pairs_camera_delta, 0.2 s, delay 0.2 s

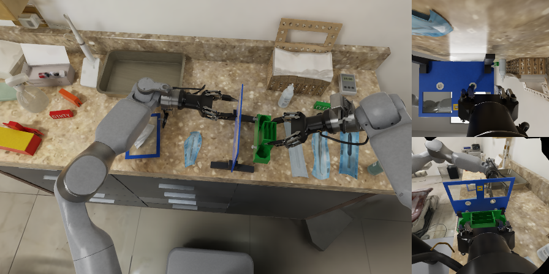R 196 -10 789, -77 18 61, 13 -90 43, 66. L 98 -96 838, 99 15 4, 12 -90 43, 59. Camera 821, 0 -43 -90

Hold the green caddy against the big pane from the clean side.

R: position x=+0 y=+0 z=+1 rotation rx=-0.1 ry=+0.1 rz=+0.2 grip=-42 | L: position x=+14 y=+2 z=+0 rotation rx=+0.0 ry=+0.7 rz=+0.2 grip=-41
